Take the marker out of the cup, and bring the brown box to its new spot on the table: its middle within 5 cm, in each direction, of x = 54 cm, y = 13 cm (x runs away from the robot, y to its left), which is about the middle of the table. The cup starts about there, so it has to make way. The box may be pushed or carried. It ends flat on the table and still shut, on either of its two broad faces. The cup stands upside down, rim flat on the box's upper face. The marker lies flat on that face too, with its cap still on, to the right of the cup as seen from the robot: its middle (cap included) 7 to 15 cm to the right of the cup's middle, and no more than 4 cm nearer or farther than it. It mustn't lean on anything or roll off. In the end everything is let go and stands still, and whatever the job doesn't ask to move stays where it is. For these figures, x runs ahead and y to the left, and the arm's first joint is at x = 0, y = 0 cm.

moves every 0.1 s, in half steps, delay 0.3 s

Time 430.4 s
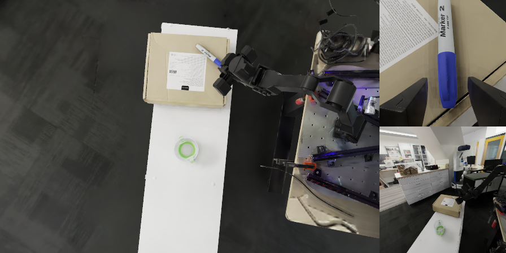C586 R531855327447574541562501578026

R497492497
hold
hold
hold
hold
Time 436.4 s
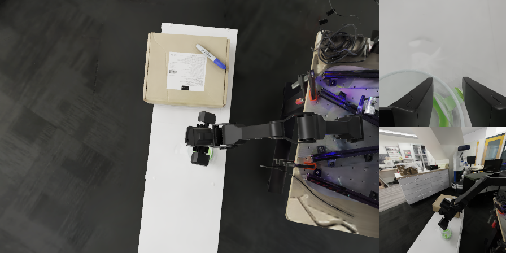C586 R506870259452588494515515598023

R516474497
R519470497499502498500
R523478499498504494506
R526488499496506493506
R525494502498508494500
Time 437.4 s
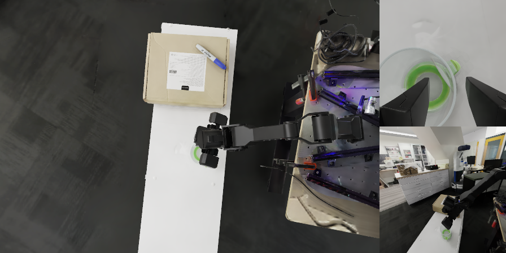C586 R515862258456590495521516597029

R514496501499504496500
R513496500
R511498501499504498500
R511498501
R508496501499504498500
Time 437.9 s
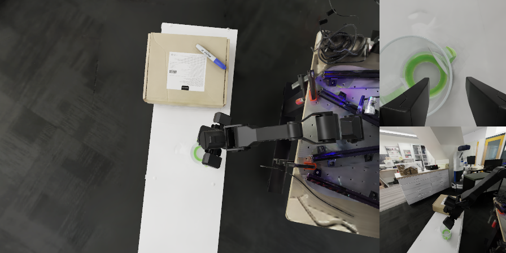C586 R519861258460591496525515596029

R510498499500502497500
R508498501
R508498501500502497500
R508498501
R510498499499504498500
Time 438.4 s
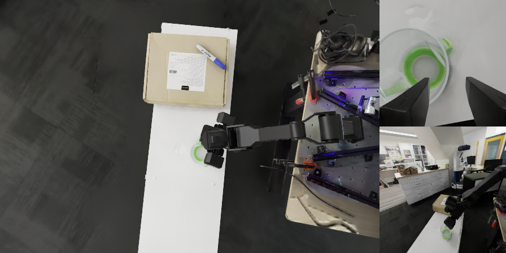C586 R521861259461592496528516595029

R510498499499504498500
R510498499499504496500
R508496501
R508498501
R506500500
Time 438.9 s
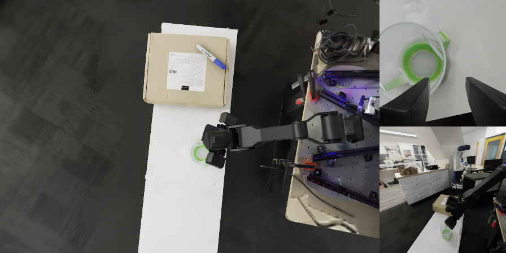C586 R524860258463593497531516594029

hold
hold
hold
R499506498499506498494
R493510495499512498494
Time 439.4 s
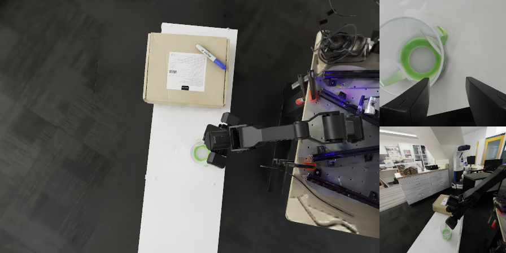C586 R525860259463593497531515594029

R491516495499516498500
R489518496500518500500
R492518496500518500500
R493510498500510500500
R494508500500506500500
R494512500
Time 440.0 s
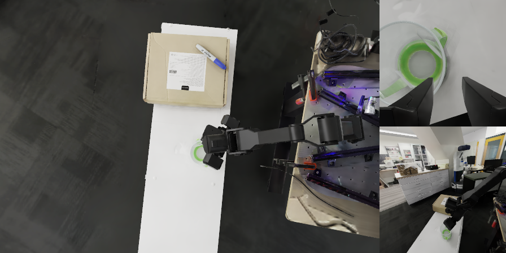C586 R523863258464593502543515589023

R493514498500504500500
R493512501500506500500
R494508500
R496508501
R496508501
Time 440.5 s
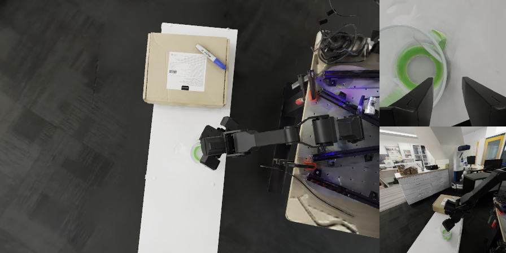C586 R522866257464593503547515587023

R496508501
R497510500
R497510500
R496508501
R496508501
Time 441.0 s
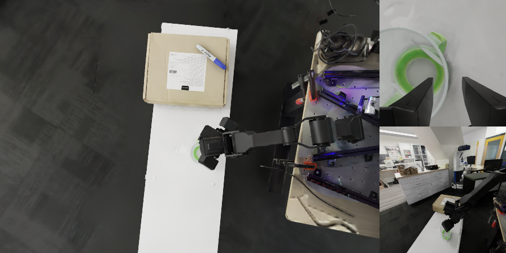C586 R521868257464593503548515586023

R497506500
R497506500
R497508500
R496510501
R496508501
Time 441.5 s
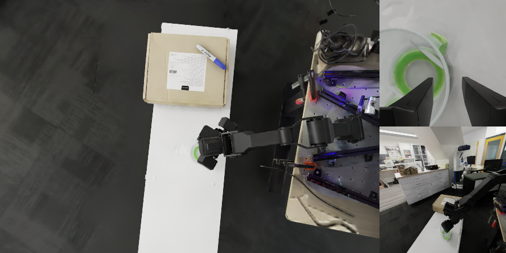C586 R520870257464593503548515586023

R498504501
hold
hold
hold
R500502500500500500476
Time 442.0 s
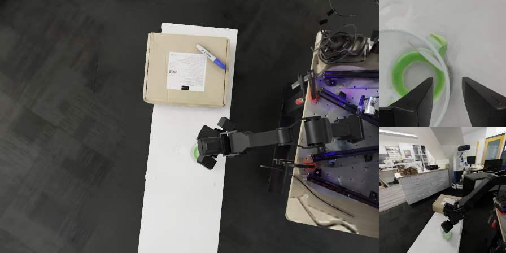C586 R520872257464593503548515586023

R499500498500500500476
R502500499500500500490
hold
hold
hold
R492494499500496500498
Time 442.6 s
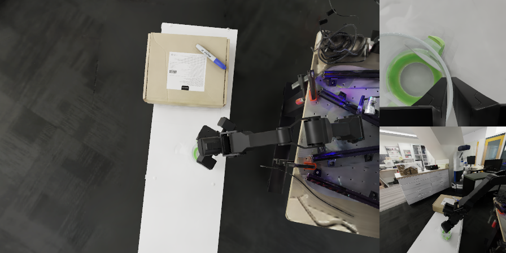C586 R520872257464593503548515586002

R486492499502490499498
R477490498502484499498
R475494498502482499498
R473494499502482499498
R472496498500482500498
R472500498499480498498
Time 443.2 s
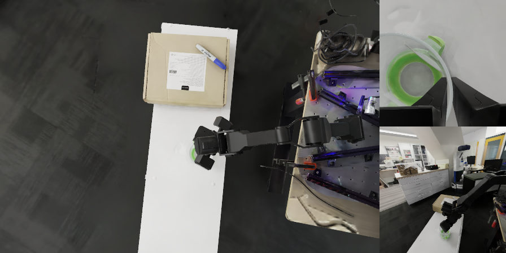C586 R516870257464593501540514591002

R471500496500480497498
R483500499502488499498
R482500497500488500498
R479502497500484500498
R471500496500478500498
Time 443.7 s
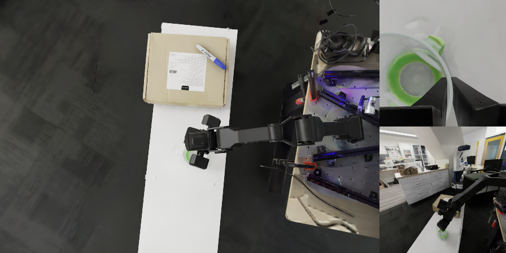C586 R509870257466594495526514596002

R483500499502486499498
R482500497500488500498
R478502495500486500498
R473500496500482500498
R483498499500486500498
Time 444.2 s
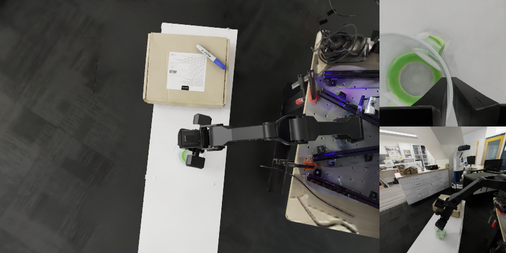C586 R504870257467594491514514598002

R486500499500488500498
R482500500501488502498
R479502497501486502498
R482500497500488503498
R487500497500490500498
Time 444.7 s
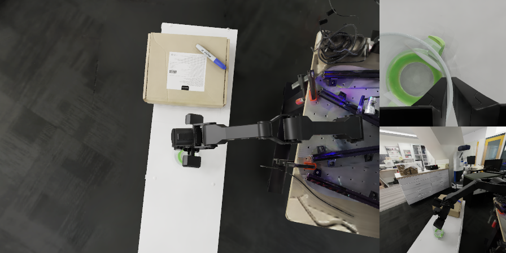C586 R499870256468594487502515599002

R489502499500490500498
R486502499500492500498
R487502497500492500498
R489502499500492500498
R492502499498494501498
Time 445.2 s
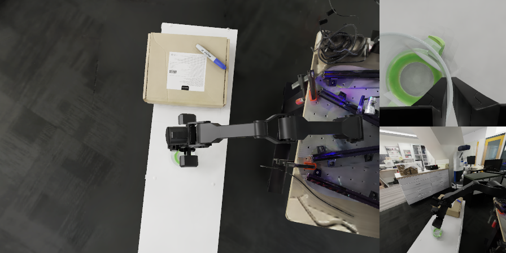C586 R495870256468593483492515599002

R492502499498494501498
R493502498
R493502498500494500498
R492502499
R492504499500494500498
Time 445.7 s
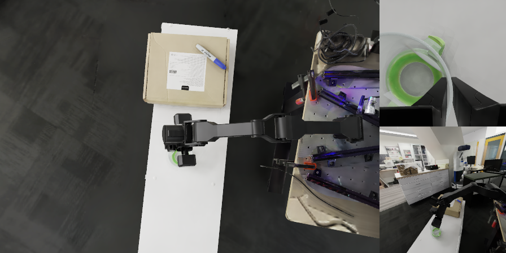C586 R492871256469593481487516598002

R492504499
R493506498500496500498
R493504498500494500498
R493504498
R496504498
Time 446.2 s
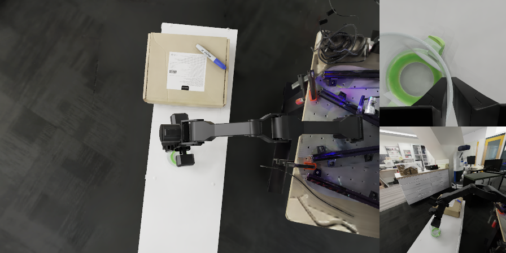C586 R490872256470593480484516597002

R499506498
hold
hold
hold
hold
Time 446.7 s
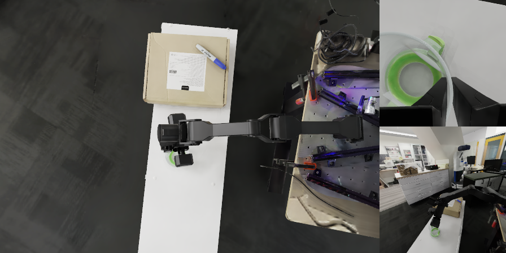C586 R489872256470593479481516597002

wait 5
R501502502500498500520
R500500500500498500520
R500500500500500500516
R497494500
R497494500
hold
hold
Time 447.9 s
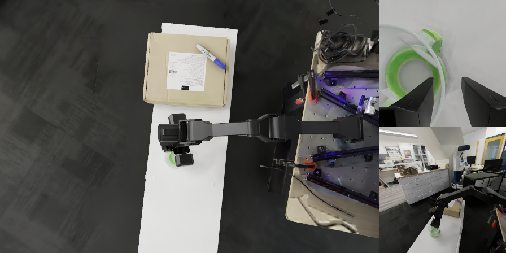C586 R489873256470593479481516597021

R503490503500500500512
R504478505501500502512
R510460502501500502506
R514448504503500503500
R514458498505500512540
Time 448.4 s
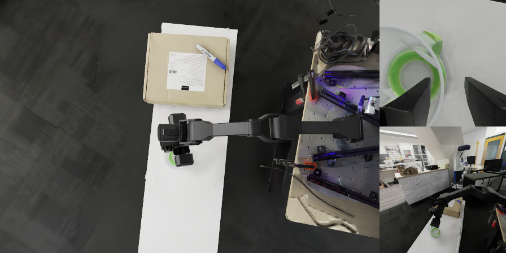C586 R490871256470593479481516597035

R515476490508502522540
R517492483509502529537
R519498482509504532516
R513498487506502523505
R513498487506504523500
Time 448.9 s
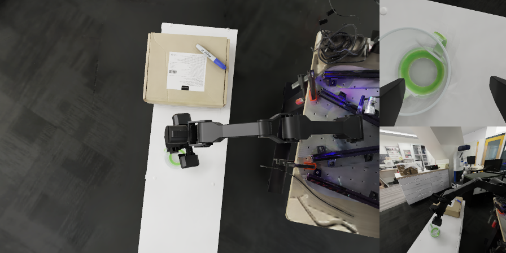C586 R493862254458589484480508598081

R516496484506504529500
R514498486503504526500
R514498486503504526500
R516498484503504531500
R514502486502504524500
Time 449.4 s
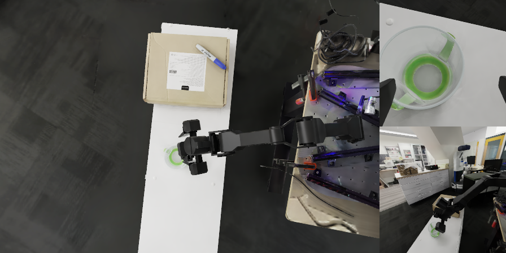C586 R496862251438578490481498598085

R511504488501506526500
R508504491500508531500
R508508494499506524500
R506512495498506520500
R505510493498506523500
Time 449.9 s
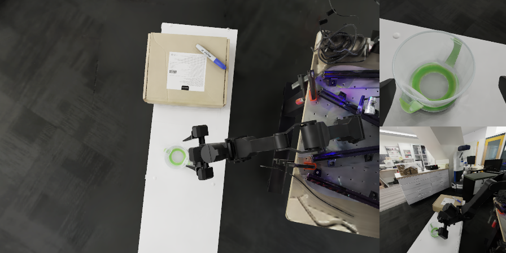C586 R499862248421560495487491599085

R508514494496508524500
R505510493497504515500
R503508497497504515500
R503510497497504515500
R505510496497506515500
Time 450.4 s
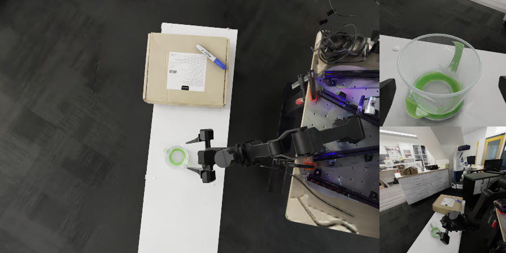C586 R500865246411546498494492599085

R505510496496504514500
R505506496496504514500
R503506497498502507500
R504506499498502507500
R503506497496502511500
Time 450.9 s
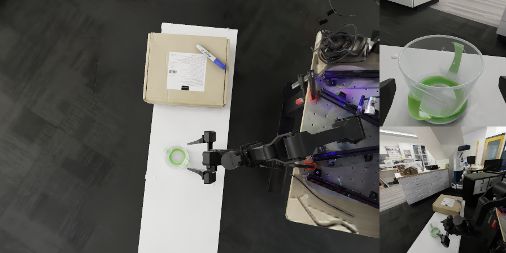C586 R500867246406534500498493600085

R503506497495504512500
R502506496496504511500
R505508496496504511500
R503506497497504513500
R503504497496504511500
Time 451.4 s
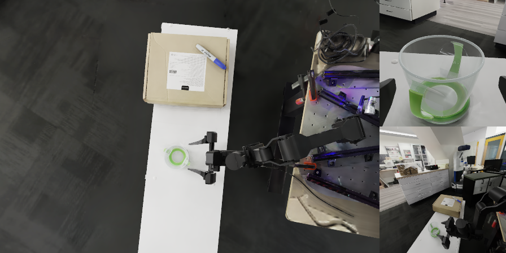C586 R501868245403526503502496600085

R503506497496504511500
R503506497496502508500
hold
hold
hold
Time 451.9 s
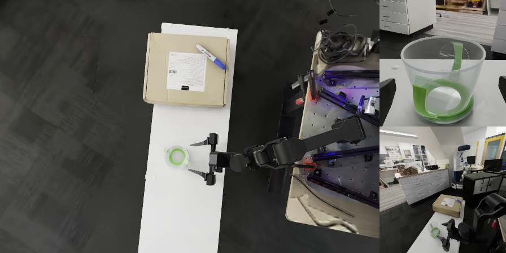C586 R502870244402517505505499600085

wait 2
R499506498
R494512500501502502500
R489516496
R483520499501502504500
R487510497
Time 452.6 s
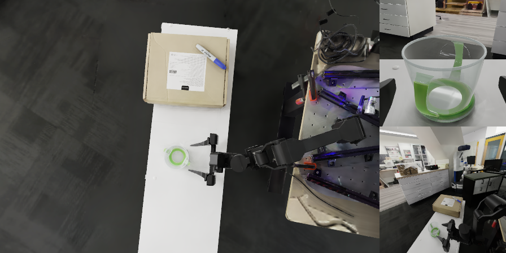C586 R501871244401516505505499600085

R487510500
R483506501501502502500
R484506500
R486504502503500503500
R484504503502500506500
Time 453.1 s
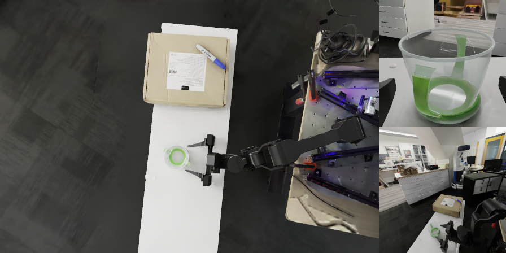C586 R498874244401514506506499600085

R483504501502500506500
R489500499
R489502499500500503500
R487498500501502504500
R488500502501502504500
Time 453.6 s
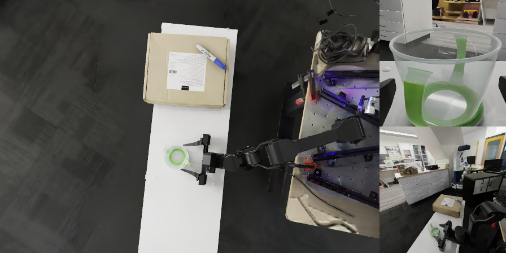C586 R494875245401511507507497600085

R491500502
R490502501500500503500
R493500501
R494500500500500503500
R493498501501500504500
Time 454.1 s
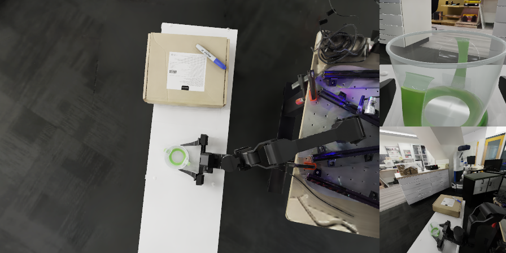C586 R491876245401508508508498600085

R490500501501500504500
R490498501500500506500
R491500502
R494500502
R492498499500500503500
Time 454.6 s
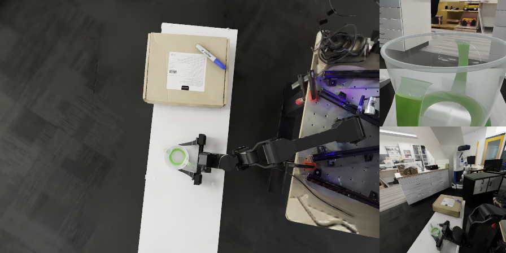C586 R489876245400504508508498600085

R492500499
R490498501500500506500
R496500501
hold
hold
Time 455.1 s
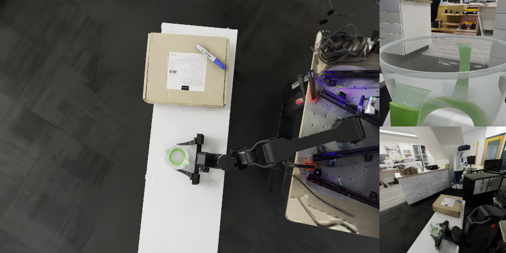C586 R487876245400502509508499600085

hold
R500500500502500499495
R500498500500500500495
R500498500500500500495
R500500500500500500495
R500500500500500500495
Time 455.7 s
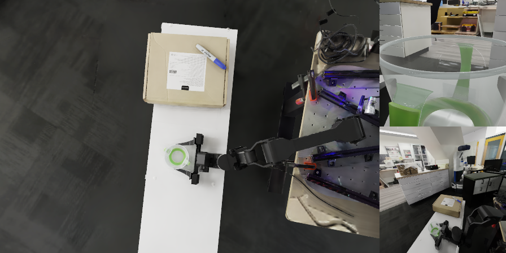C586 R487876245400501509508498600082

R500490500500500500507
R500478500
R500452500
R500436500
R501424502
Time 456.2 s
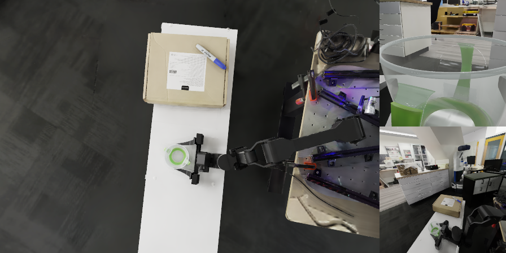C586 R487874245400501509508498600081

R501420502
R506424510
R510424518500498497500
R517434533
R520438543500498497500
